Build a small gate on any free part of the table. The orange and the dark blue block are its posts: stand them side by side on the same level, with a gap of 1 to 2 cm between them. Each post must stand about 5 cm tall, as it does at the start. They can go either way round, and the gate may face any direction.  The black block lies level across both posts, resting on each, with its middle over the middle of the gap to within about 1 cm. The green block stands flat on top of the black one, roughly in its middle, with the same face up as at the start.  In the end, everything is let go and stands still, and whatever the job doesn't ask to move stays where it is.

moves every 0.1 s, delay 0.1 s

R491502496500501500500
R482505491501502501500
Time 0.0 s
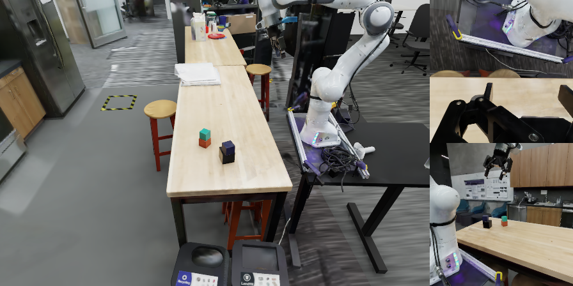C539 R588615564535591478504476403088e669558530

R466510483502504502500
R452514476503506502500
R439521468504509503500
R431526465505511503500
R427530463506513503500
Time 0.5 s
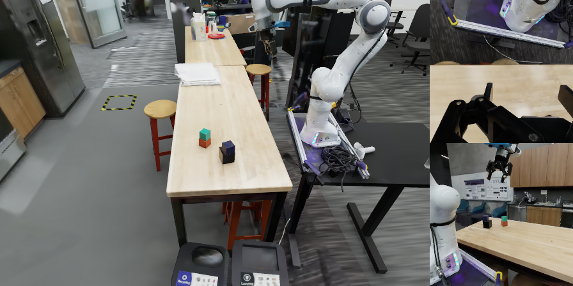C539 R571621556529593480499479402088e662556530

R426532463506514503500
R426534463506516504500
R426535464506516505500
R427537465506517505500
R428538465507517505500
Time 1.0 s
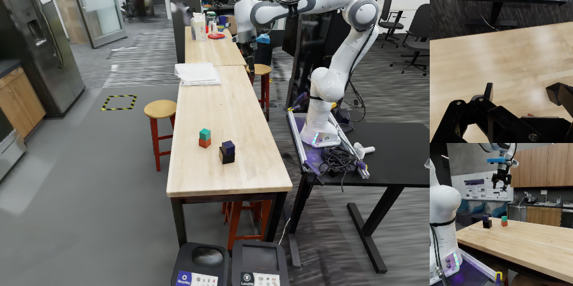C539 R547633544521596483485487402088e648553530

R429540465507518505500
R428541466507518505500
R428543466506517505500
R428545467506517505500
R429549468506517505500
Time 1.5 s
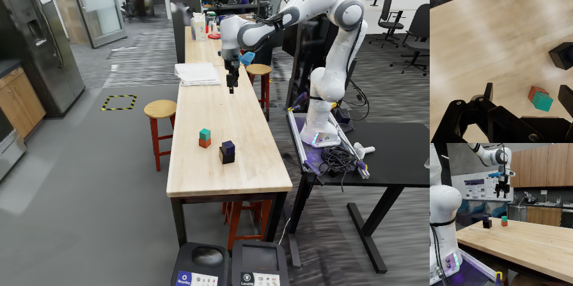C539 R519651531509599491464495407088e629553528

R431552469506516504500
R434556471506515504500
R436559474506514504500
R443559479506512503500
R450557482505510503500
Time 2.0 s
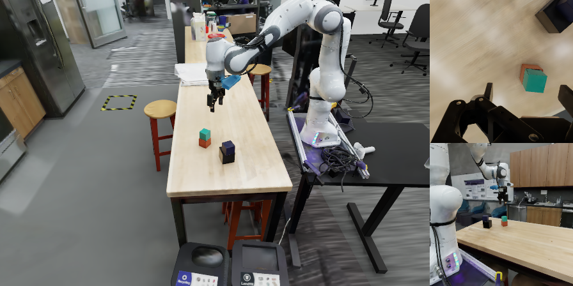C539 R500669520503600495449497414088e609557526

R460547487504508502500
R469538491504506502500
R478521496503504501500
R485509499502503501500
R490500500
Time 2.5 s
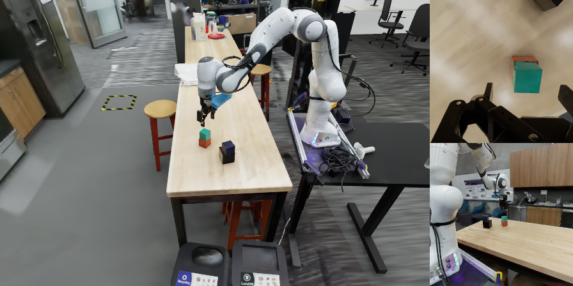C539 R489687516501600499442499418088e594565524

R493497501
R495497501
R496498501
R497499501
R498499501
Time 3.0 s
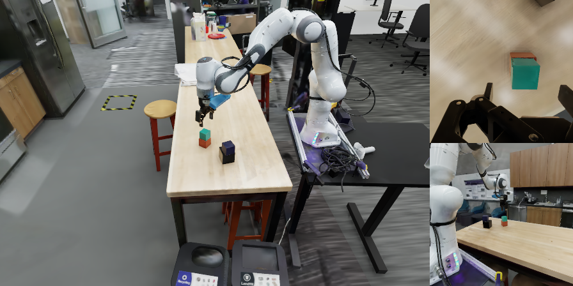C539 R487686516500600499442499419088e593565524

hold
hold
hold
hold
hold
hold
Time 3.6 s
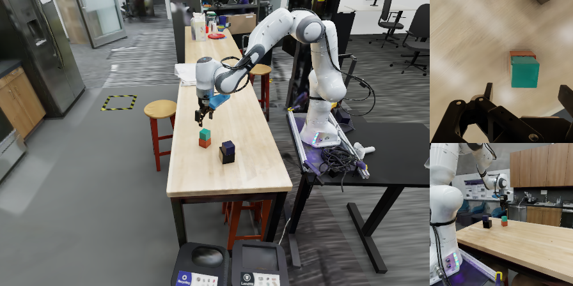C539 R487686516499600500441500419088e592566524

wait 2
R498507499500498499500
R495515497500497499500
R493526496500496499500
R493535496500495500500
R493537498500495501500
R493536499500496501500
R494529500499497502500
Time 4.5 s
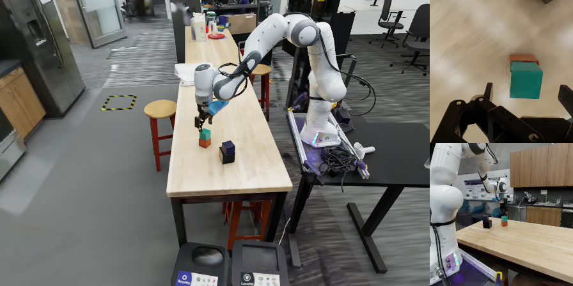C539 R486695515502600501443502418088e588569523

R494523500499497502500
R494516500499498502500
R495511500499498502500
R495507500499498502500
R495504500499498503500
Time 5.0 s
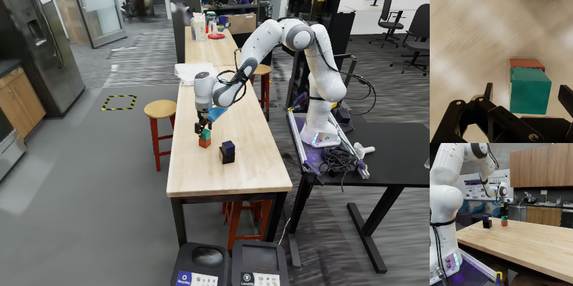C539 R486703515502600501444502417088e584573523

R495502500499498503500
R496500500499498502500
R497500501499498502460
R497501501499498502460
R498501501499498502460
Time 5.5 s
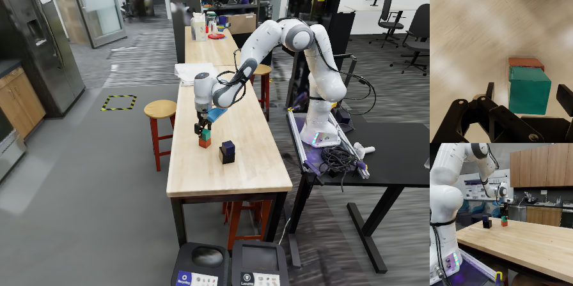C539 R485703515501600501444501417074e583573523

R499501500499499501460
R501501500499500500460
R502501500499500500460
R505491501499500500460
R508482502499501500460
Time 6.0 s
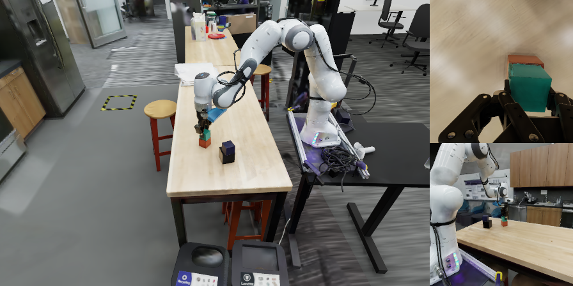C539 R484704515500600501446500416045e584572523

R525473507499501500460
R543465512
R566473518
R583482522500502499490
R579506520
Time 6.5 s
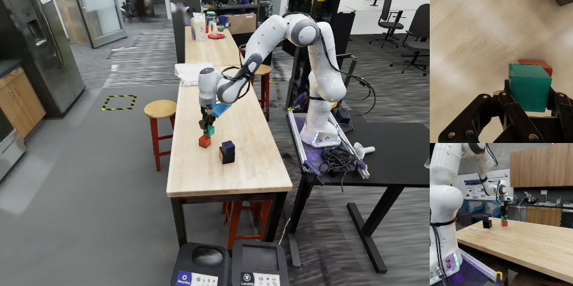C539 R492698519500600500445500416045e589568524

R568526516
R547534509
R528535505
R514522502
R505511500
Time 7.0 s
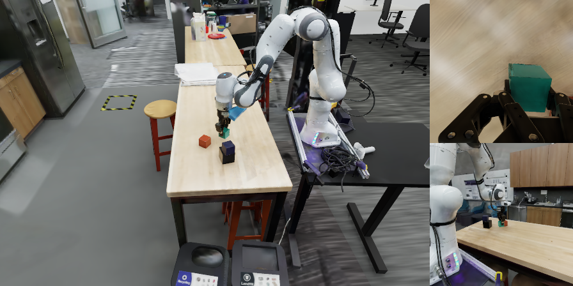C539 R512709523501600501444501417045e596563525

R501503500
hold
R500497500
R500497500
R500497500
R501497500
R501497500
R501497500
R501497499
R501497499
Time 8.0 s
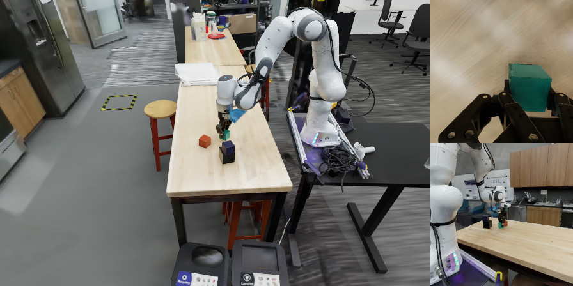C539 R512710524500600500444500417045e595564525

R501498499
R502499499
R503500499
R503501499
R502501499
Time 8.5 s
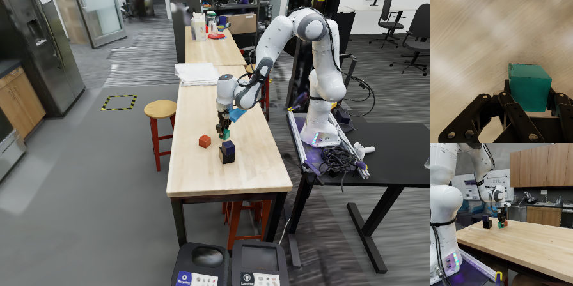C539 R512710524500600500444500417045e595564525

R502500499
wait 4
R499505501
R498511502
R498515501
R497519501
R495520500
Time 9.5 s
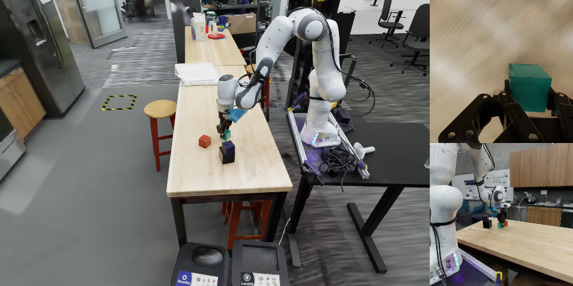C539 R513711524501600500444501417045e595564525

R494520500
R493517500
R492515500
R491512500
R491510500
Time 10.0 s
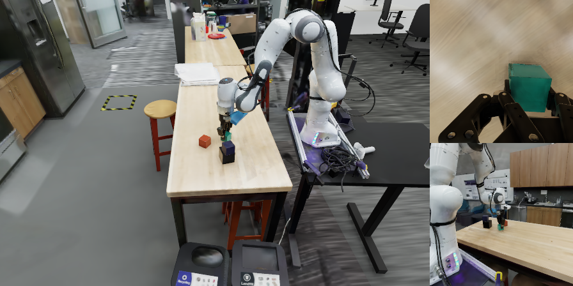C539 R514714524502600500444501417045e593565525

R491508500
R491508500
R491507500500500502540
R492507500500500502540
R493505500500500501540
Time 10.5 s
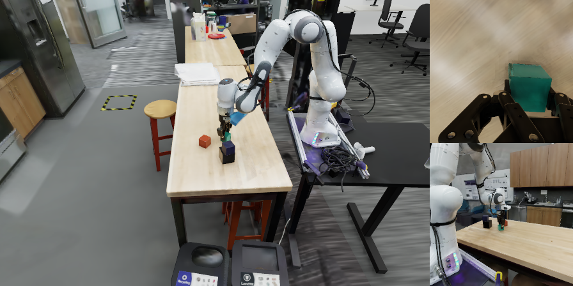C539 R513715524500600500444500417053e592566525

R495502500500500500535
R497492499500500500525
R499483498500500500516
R502469491500504500506
R506457484500507499500
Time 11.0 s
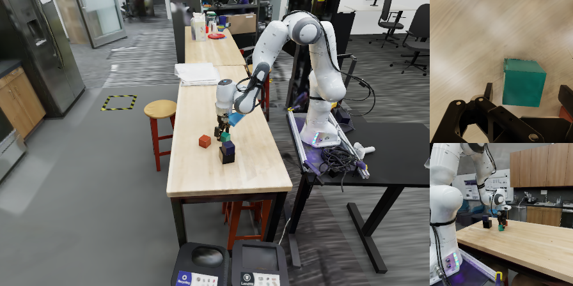C539 R510715524499600500444499417088e592566525

R511446469500514498500
R515439456500519498500
R518439444500524498500
R520442438500527498500
R521450436501527498500
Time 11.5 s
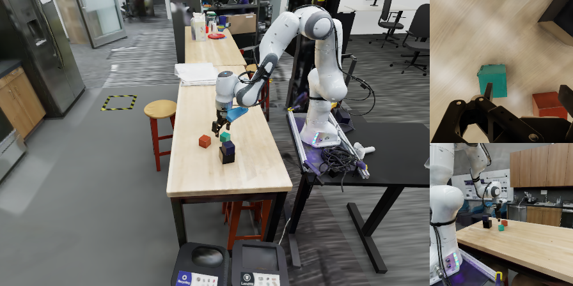C539 R510697507498600498427497431088e601561522

R520457437502527497500
R518467444502524497500
R516474451503520498500
R513483464503516498500
R512488474504512498500
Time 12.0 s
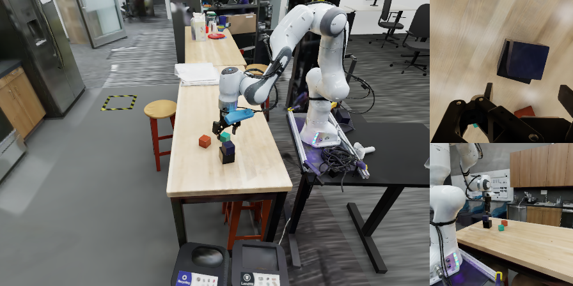C539 R513686483498600497412497453088e608558518

R510492488504508498500
R508494498504505498500
R506496504504503498500
R506497506504503498500
R506497506504502498500
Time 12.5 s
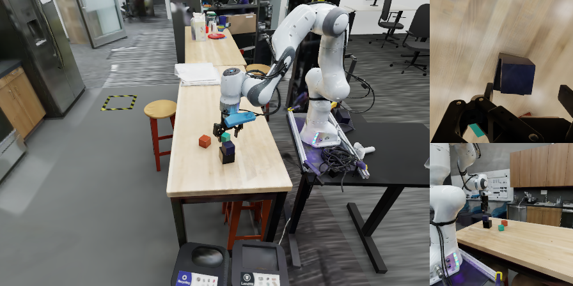C539 R514685479499600497410497458088e609558517

R506497506504502498500
R505497504503502499500
R503497502
R503497501
R502497501
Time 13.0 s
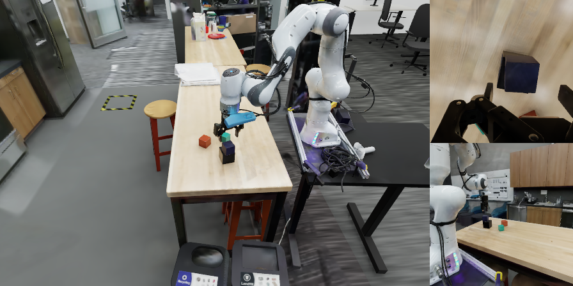C539 R515685480500600500409500459088e609558517

R502497501
R501498501
hold
hold
R502501501
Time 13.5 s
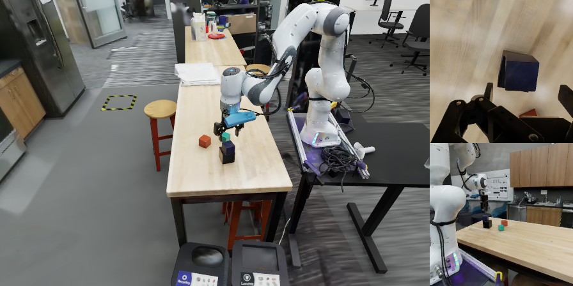C539 R515684480500600500408500460088e610557517

R502501501
R502501501
R502501501
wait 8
R499510499500499500500
R499519498500498500500
R499529498
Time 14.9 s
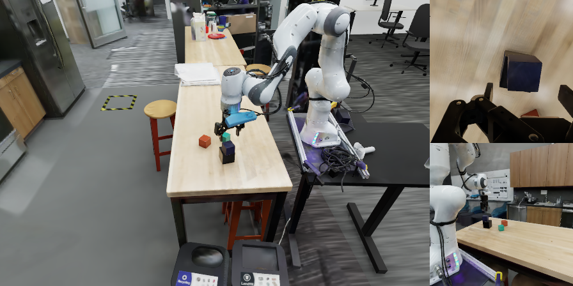C539 R516685480501600501409501460088e609558517

R497536497
R495537497
R494534496
R493527497
R493521497
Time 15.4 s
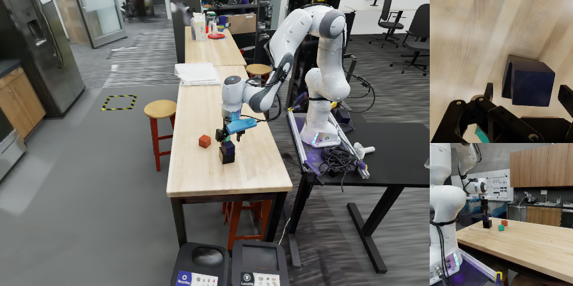C539 R517695480501600501409501459088e605559516

R493514497
R493510497
R494507497
R494506497
R494506497499500501460
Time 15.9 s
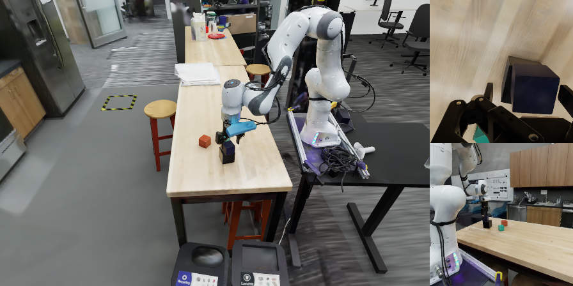C539 R517697480501600501409501459088e603560515

R494506497499500501460
R495505498499500501460
R496504498500500500460
R497502498500500500460
R497500499500500500460
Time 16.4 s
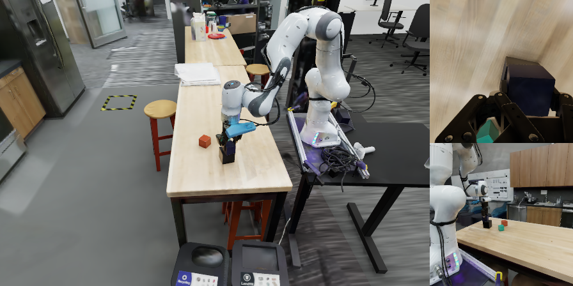C539 R516699480500600500409500459052e602561515

R496491500500499500460
R495481502500499500460
R484472514500495500460
R475464526500492499490
R462466543501486498490
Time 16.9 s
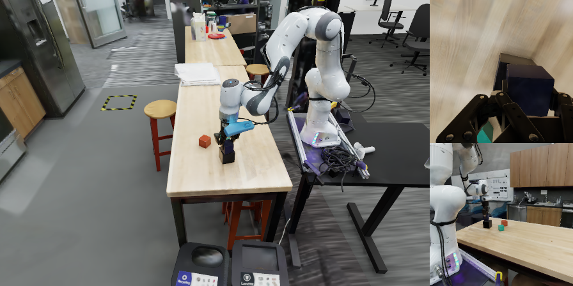C539 R511695482498600500411498455050e601561516

R452471554500483498490
R445484560500479497490
R442496560499477497490
R440510557499476496490
R438518554499476496490
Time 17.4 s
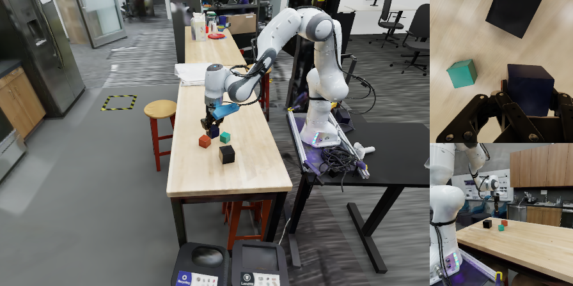C539 R491688505497600502426498433050e595565520

R443524546499479496490
R447526540498482496490
R458524529498486496490
R466520521498490497490
R479511509497494497490
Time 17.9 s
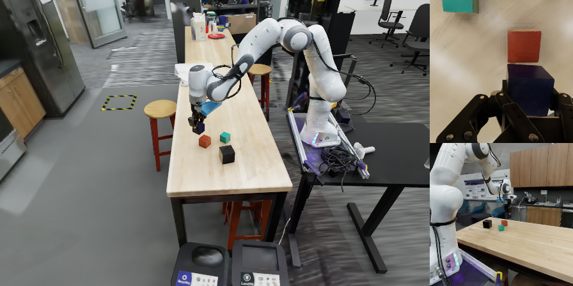C539 R474698523498600503442501418050e581575524

R489503501497497497490
R496497496497499497490
R500493495497500497490
R502493495497500497490
R503493495497500497490
